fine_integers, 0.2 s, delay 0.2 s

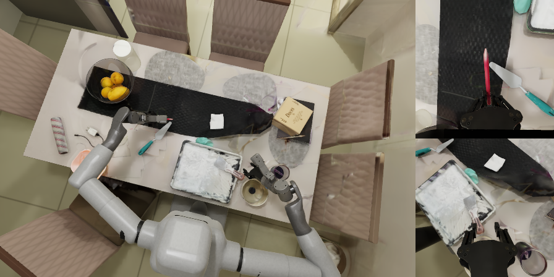R 363 -200 223, 30 48 -82, 77 -64 -9, 43. L 515 359 130, 28 -25 -93, -95 -21 -23, 9. Camera 277 -4 1354, 16 4 -99, 24 -97 0
36284,-19985,22284,-24770,-11196,-7055,4320,51493,35928,13047,23558,-19711,5916,906

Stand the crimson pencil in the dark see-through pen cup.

39601,-16296,24070,-23839,-10869,-7946,4200,51335,31449,14152,23498,-18746,7932,0
